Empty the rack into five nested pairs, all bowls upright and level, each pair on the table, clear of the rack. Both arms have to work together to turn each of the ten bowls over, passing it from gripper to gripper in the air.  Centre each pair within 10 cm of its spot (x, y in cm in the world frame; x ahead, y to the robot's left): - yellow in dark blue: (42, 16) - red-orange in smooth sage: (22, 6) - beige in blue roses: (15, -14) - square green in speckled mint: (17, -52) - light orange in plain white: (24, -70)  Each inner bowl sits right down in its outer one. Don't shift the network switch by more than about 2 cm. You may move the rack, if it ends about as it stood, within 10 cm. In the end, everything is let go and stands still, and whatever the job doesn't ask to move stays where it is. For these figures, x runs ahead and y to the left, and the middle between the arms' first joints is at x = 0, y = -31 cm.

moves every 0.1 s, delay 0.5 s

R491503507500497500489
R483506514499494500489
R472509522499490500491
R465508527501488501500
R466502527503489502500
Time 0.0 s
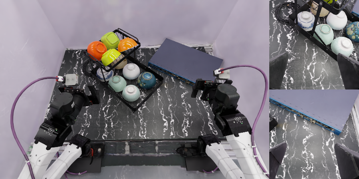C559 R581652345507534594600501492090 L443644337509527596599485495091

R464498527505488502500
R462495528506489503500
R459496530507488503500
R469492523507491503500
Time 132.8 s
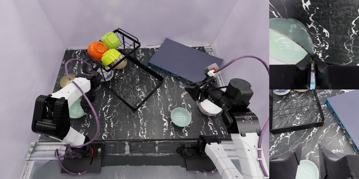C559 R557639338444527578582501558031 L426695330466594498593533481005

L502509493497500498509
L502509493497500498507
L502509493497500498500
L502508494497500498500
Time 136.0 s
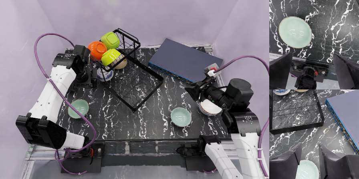C559 R557639338444527578582501558031 L434656345483593533598512515076

L524462544519481491500
L523469543517482492500
L521476540515482493500
L519481538514484494500
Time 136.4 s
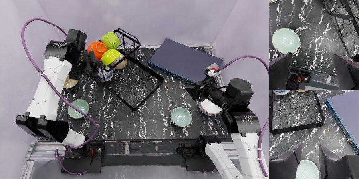C559 R557639338444527578582501558031 L439641356487587548595498530076

L517485533512485495500
L513488527510487497500
L511487525510488497500
L507487517509491498500
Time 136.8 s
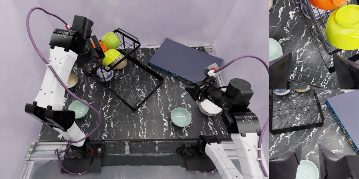C559 R557639338444527578582501558031 L447632369486580558590485542076

L505489513508492498500
L504490510507493499500
L504489511507494499500
L505491512507495499500
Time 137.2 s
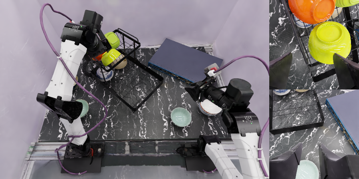C559 R557639338444527578582501558031 L453632379482577561584479550076

L505492511506495499500
L505491511507495499500
L505490511507495499500
L503489508507496500500
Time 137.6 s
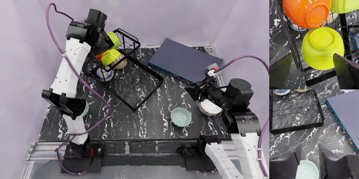C559 R557639338444527578582501558031 L455632382480576562581477554076

L502487507507497500500
L501486505507497500500
L501486505507497500500
L501486505506498499500
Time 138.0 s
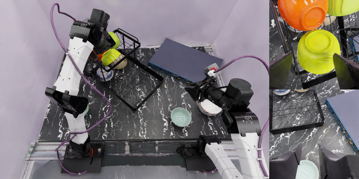C559 R557639338444527578582501558031 L457633385479576562579476556076

L501486504506498499500
L500488504505498499500
L500494502503499500500
L500497501
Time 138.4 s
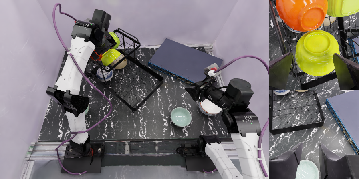C559 R557639338444527578582501558031 L457634385478575562578476557076

hold
hold
hold
hold
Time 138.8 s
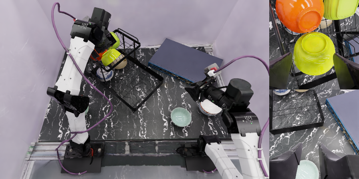C559 R557639338444527578582501558031 L457631386477573564577473557076

hold
hold
L499499498
L500498498
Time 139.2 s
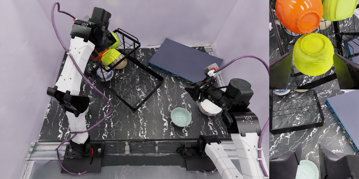C559 R557639338444527578582501558031 L457631387477572565577473557076

L499497498
L500496498
L500496498
R498500501500499501500 L498503504501500500495
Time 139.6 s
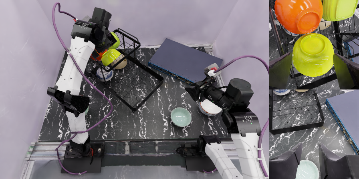C559 R557639338444527578582501558031 L458631387477572565577473557076

R496500502500498502500 L497511510501500500495
R493500504500496503500 L498519516
R490501505500495503500 L499522520
R486504507499493505500 L499518519
R484506507499492505500 L499514516
R482507507499491506500 L500507509
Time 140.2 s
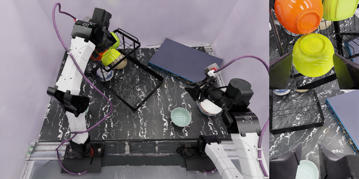C559 R557639338444527578582501558031 L458632387477573565577473558073

R480507506499491506500 L501503505
R478505506499490507500 L501500503
R478505506499490507500
R478505506499490507500 L500500501500501500494
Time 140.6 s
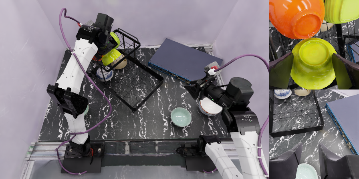C559 R556637340442524578580500559031 L458639391476573564577474558071

R478506505499490507500 L500500500500501500494
R478505504499489507500 L500500500500501500491
R479505503499489507500 L500500500500501500495
R479504503500489507500 L500501500500501500488
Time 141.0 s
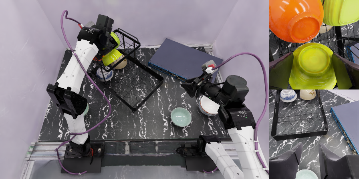C559 R552637342437520575577503564031 L458641392476572565577473558071

R478505502500489507500 L500502500499501500491
R478504501500489506500 L500502500499501500480
R478504501500489506500 L500503499499501500483
R479503501500490506500 L499497500499501500484
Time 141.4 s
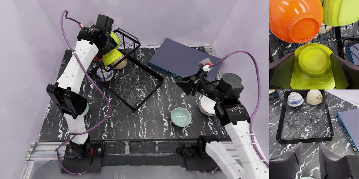C559 R547638345431516570572506569031 L458640392476571566577473558063

R479505500499490506500 L499492500499500500484
R479505500499490506500 L498485500
R480505499499489506500 L498481502
R480504498500489507500 L498486503499500500490
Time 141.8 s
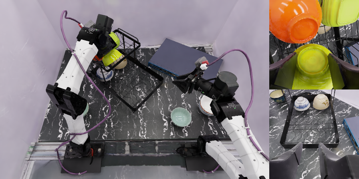C559 R542638347425511565566509574031 L458640393477571567577472557057

R480505498500489507500 L498493502499501500490
R480505497500489506500 L499496500499501500490
R480504497500489506500 L500491500501502499490
R481503497500490506500 L505475501507503495490
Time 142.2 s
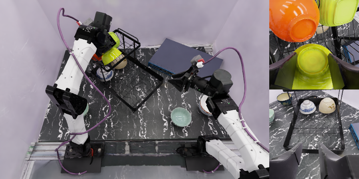C559 R538639349420508560560512579031 L458635392478570568577470556057

R481505496499490506500 L508464502512504492490
R484505495499492504500 L507466502511504492490
R485505495499492504500 L512457496515505488490
R485505495499492504500 L516448491519506485490
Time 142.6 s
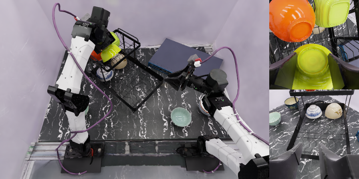C559 R533639350416502554553513583031 L458631392480569569578469554057

R487508496498493503500 L514452491518504486490
R486510496497492504500 L521458484518505482490
R485508495498492504500 L530468482517505479490
R487508494498492503500 L529482486512505482490
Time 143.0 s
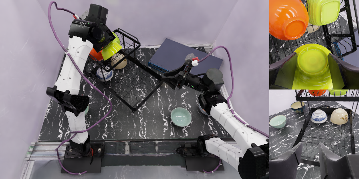C559 R529638351412497548547514587031 L460626392486568572578463550057

R487508494498492503500 L534484485513505480490
R488507494498493503500 L535485484514504478490
R487508494497493503500 L534494481511504478490
R487509494497493503500 L534493477511505477490
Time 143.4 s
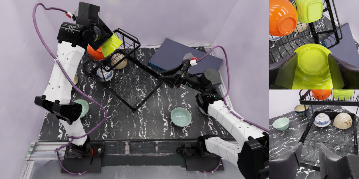C559 R526638352410493544542514589031 L462617386496559581576449541057

R487509494497493503500 L533491479512504475490
R487509494497493503500 L533498477512504475490
R490510494497494502500 L527493486510503479490
R490509493497494502500 L526492487510503479490
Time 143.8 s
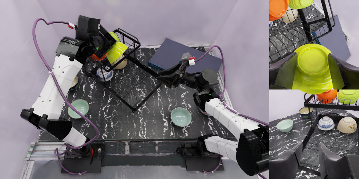C559 R523637352408490539537514592031 L469619378508555583570438534057

R490509493497494502500 L526493486510503478490
R488510493497493502500 L528504478509504478490
R490511494496494502500 L524499482507504481490
R490510494496494502500 L522493485508503480490
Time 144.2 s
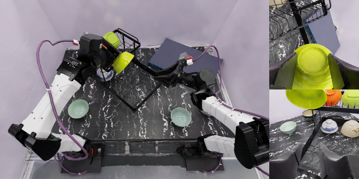C559 R520638352407487535533515593031 L476625367520549585561426528057

R491508494497494502500 L520491488508502480490
R490508493497494502500 L520498485507503481490
R491509494497495501500 L519498485506503483490
R492508494497495501500 L515490493506501485490
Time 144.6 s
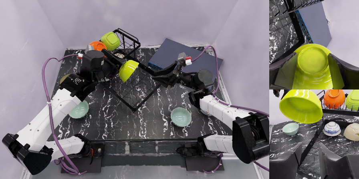C559 R518638352406484531529514595031 L482631359530542586552418522057

R493507494497496501500 L512488497506500486490
R493508494496496500500 L511488498506500487490
R493508494496496500500 L509491497505500489490
R493508495496496500500 L509491497504500490490
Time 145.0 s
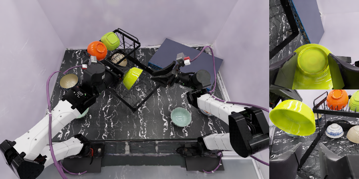C559 R517638352406481528525515596031 L486636353539535585543411517057

R493509496496496500500 L508490498504499490490
R493509496496496500500 L508491498504499490490
R493508496496496500500 L507493498503499490490
R494506495497497500500 L507492500503499491490
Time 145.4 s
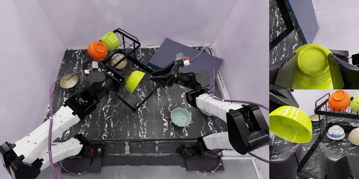C559 R516638352406480526523514596031 L489638350543530585536408514057

R495506495497497500500 L506489502503499492490
R495506496496497500500 L505487503503499493490
R495507496496497499500 L505487503502499494490
R496507497496498499500 L504488503502499494490
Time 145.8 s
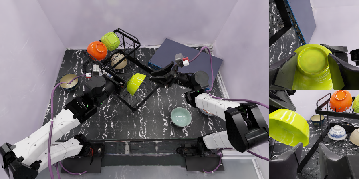C559 R515638351405479525522514596031 L490639347545527585533406512057

R498505498497499499500 L504489503502499494490
R499504499 L504490503502499495490
R500504500 L503493503501499497490
R500504500 L502497502
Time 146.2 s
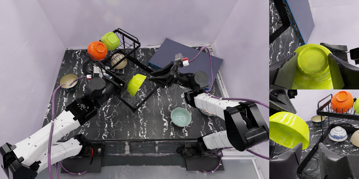C559 R515638351405478524521514597031 L490640347546525585531406511057

R500503500 L501500502
R500503500
hold
L501498500
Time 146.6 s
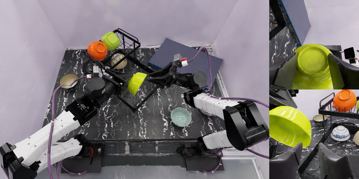C559 R514639350405479522519516597031 L491637347547521586526404510057

L501498500
L500498500
L500497500
L500497500
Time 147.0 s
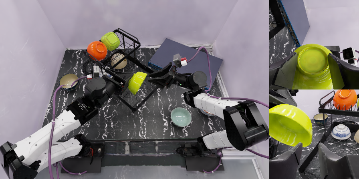C559 R513640350405480523519517597031 L491637348546522586526404510057

L500497500
hold
hold
hold
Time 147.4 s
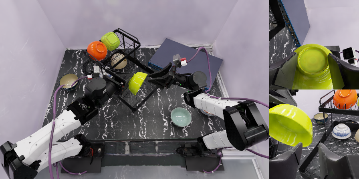C559 R513640350405480523519518596031 L492637348546522586526404510057

hold
R497500501501501503500
R493502502502501506500
R490501503502502508500
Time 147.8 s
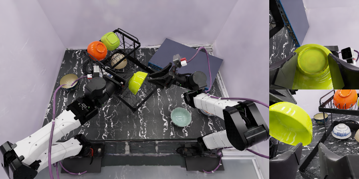C559 R513640350405480523519518596031 L492636348546521586525404510057

R489499506502503510500
R491493507502504509500
R494488506503504507500
R497489506503503505494
R498490506502503504494
R499492506502502503495
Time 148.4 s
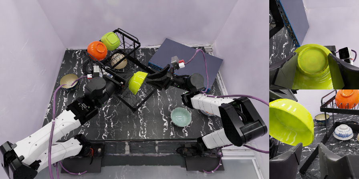C559 R511643350405478522518519597031 L492636348546521586525404510057

R499493506502502503500
R500493506502502502500
R500493505502502502500
R500493505501502502483
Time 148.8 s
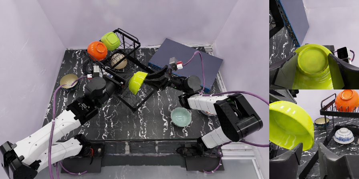C559 R509642350406474523518519597030 L492636348546521586525404510057

R500493505502501502483
R500494504502501502489
R499494503
R500495501
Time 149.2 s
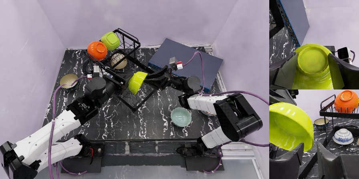C559 R508642350407473524519518596025 L492637348546521586526404510057

R500496501
R500498500500500500494
R500499500500500500494
hold
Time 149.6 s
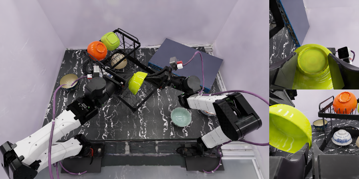C559 R508641351407472525520518596007 L492637348546521586526404510057

hold
hold
hold
hold
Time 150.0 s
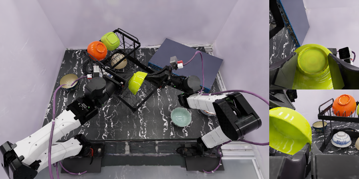C559 R508640352408471525520517596004 L492637348546521586526404510057

hold
hold
hold
hold
L500500500500500500515
L500500500500500500515
L500500500500500500513
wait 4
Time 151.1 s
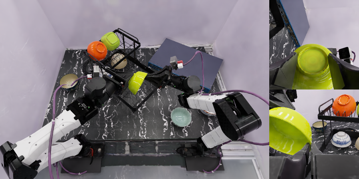C559 R508640352408471525520517596004 L492637348546521586526404510064

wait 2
R503500497 L497500501500500500514
R506501496 L495499502500500500514
R506502496498503495498 L490497502500496505511
R505503496495507490498 L486496501499493511500
R503504500493511484498 L480494495498490517486
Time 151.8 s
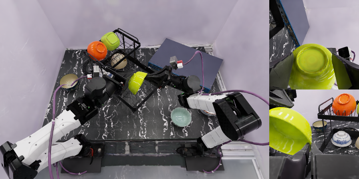C559 R508641352408471525520518596004 L492637348546521586526404510071

R501510506490514481498 L475497491497488522486
R497520515487516477498 L475506484496487526460
R495528520484517475498 L473512482495486528460
R497531520484518474498 L475518481494486530467
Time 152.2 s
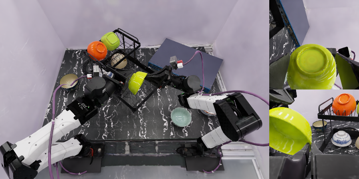C559 R508640352407471525520518596004 L491636348546521586526404510085

R500530519484518474498 L478518481494487530489
R504528518485519474497 L486523481494489531500
R506523516487519474497 L487529484494487532500
R507521512488518474497 L489534490495485532500
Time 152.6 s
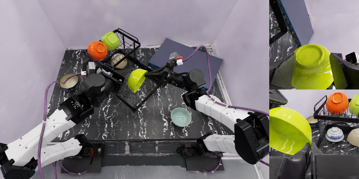C559 R509634351408485536533516593004 L488629345535526590537408512052

R507522511488517474497 L490533494497484532500
R507525510488515475497 L492533500499485529500
R508526509488513478497 L492530503500486526500
R508525506490511481497 L490525505501488521500
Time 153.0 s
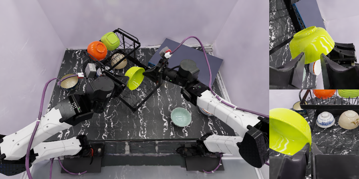C559 R507637356414509550551518584004 L487628338523535591555418517030

R507520503492508485497 L489517504502490517500
R505515502494507487497 L489513503503492515500
R503511502495505489497 L489511503503493513500
R502509503496505491498 L490510503503494513500
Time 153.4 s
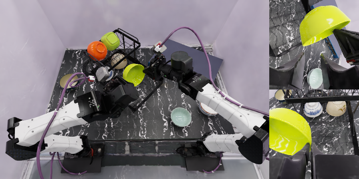C559 R507637359426530560566512575004 L491636335506543590571435526030

R501509503496504491497 L491510503503495513500
R500509502496504492497 L492509503503495512500
R499508502496504492497 L492509503503496512500
R499508501497503494497 L490507502503496511500
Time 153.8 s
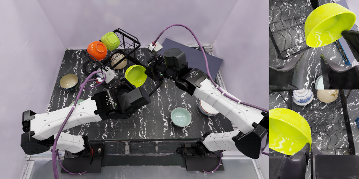C559 R509640359437544564573507568004 L492641336495543590576444532030

R499508501498502496498 L489505502503497510500
R499507502 L488502501503497509500
R497506502 L488501501503498509500
R496505502 L488501501503498509500
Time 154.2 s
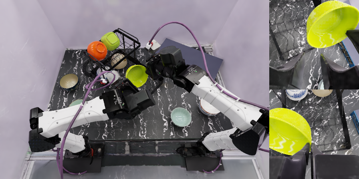C559 R510640360444550565577503564004 L493643337490543590578447534030

R495504502 L488502501503498509500
R495504502 L489502501502498508500
R496502501 L492502501501499506500
R497499501 L495502500501499504500
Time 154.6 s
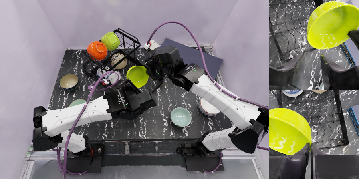C559 R511641360447554566578501562004 L493644337489543590578448534030

R498497501 L497501500
R498497501
R498497501
R498497501 L501502500
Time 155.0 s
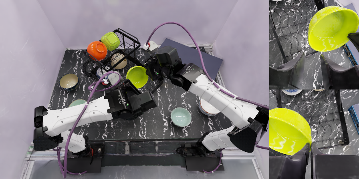C559 R511642360448555565578500562004 L492644337486540590580451534030

R498497501 L501502500
R499497500
R499498500 L501502500
hold
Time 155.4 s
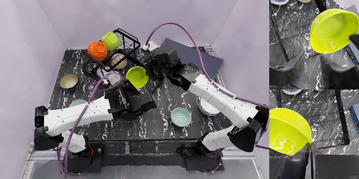C559 R511643360448555565578500562004 L490644337483539591582454535030

hold
hold
L501502500
hold
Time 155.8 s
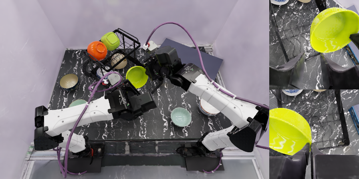C559 R510643360448555566578500562004 L490644337483539591582454535030

hold
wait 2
L498502505498499500500
L496504510496498500500
L496506514495498500500
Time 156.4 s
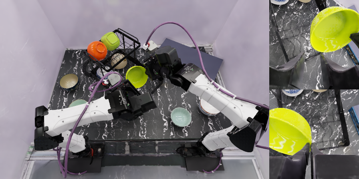C559 R510642360448554566578500562004 L490644337483539591582454535030

L495508517494498501500
L497509515495500501500
L499509513496501501500
L501508508496502501494
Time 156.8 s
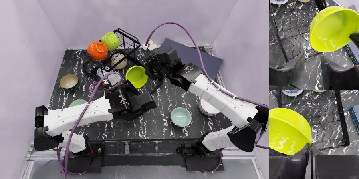C559 R510642360448554566578500562004 L490644337483539591581453535030

L501504506497502500494
L502501503498502500500
L501501502
hold
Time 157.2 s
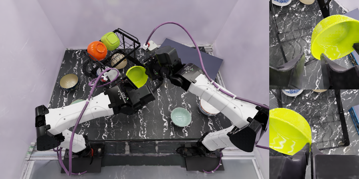C559 R510642360448554566578500562004 L488646342480541589580454539030

hold
L499501501498501501483
L499501500498501501483
L499500500499501500489
